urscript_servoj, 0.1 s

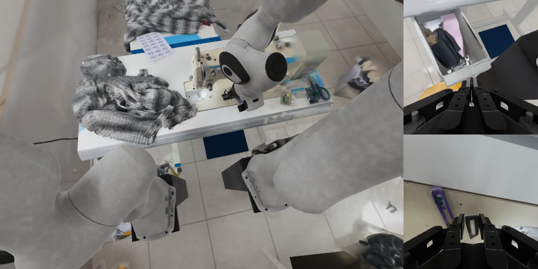R joints 31 8 -15 -153 153 177 -14, 350 -173 48, 36 10 -93, -22 98 2, 22. L joints 40 22 52 -159 -51 126 122, 20 449 6, 41 -43 -80, -46 -86 23, 1. Camera -6 34 660, 31 -6 -95, -20 -98 0
servoj([0.5469, 0.1413, -0.2646, -2.6687, 2.6785, 3.0901, -0.2461]) # right
rq_move(189) # right
servoj([0.7018, 0.3903, 0.9052, -2.7692, -0.8938, 2.1976, 2.1294]) # left
rq_move(251) # left

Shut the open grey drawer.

servoj([0.6338, 0.1596, -0.3381, -2.6616, 2.6939, 3.0789, -0.2604]) # right
rq_move(255) # right
servoj([0.7621, 0.4468, 0.8648, -2.7425, -0.9577, 2.1922, 2.1880]) # left
rq_move(255) # left
